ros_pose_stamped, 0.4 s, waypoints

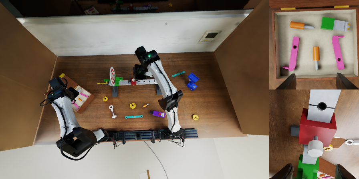R 387 12 223, -4 40 -91, -99 -15 -2, 43. L 270 452 196, 25 33 -91, 80 -59 0, 40. Camera 40 22 909, 35 0 -94, -3 -100 -1
right_pose: {position: {x: 0.3871, y: 0.0120, z: 0.2228}, orientation: {x: -0.744, y: 0.636, z: 0.148, w: 0.143}}
right_gripper: {position: 0.0426}
left_pose: {position: {x: 0.2697, y: 0.4524, z: 0.1962}, orientation: {x: -0.872, y: -0.440, z: -0.189, w: 0.096}}
left_gripper: {position: 0.0402}

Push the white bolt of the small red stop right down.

right_pose: {position: {x: 0.3910, y: 0.0183, z: 0.2152}, orientation: {x: -0.753, y: 0.623, z: 0.156, w: 0.141}}
right_gripper: {position: 0.0063}
left_pose: {position: {x: 0.2696, y: 0.4526, z: 0.1964}, orientation: {x: -0.872, y: -0.441, z: -0.189, w: 0.097}}
left_gripper: {position: 0.0399}
